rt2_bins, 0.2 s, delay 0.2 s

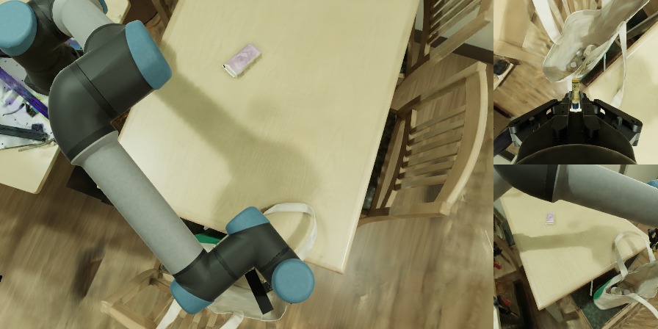R 776 -345 129, 0 0 -100, -69 73 0, 15. Camera 681 -322 1119, -7 21 -97, 95 31 0

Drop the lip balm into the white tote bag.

0 126 123 129 129 128 129 255
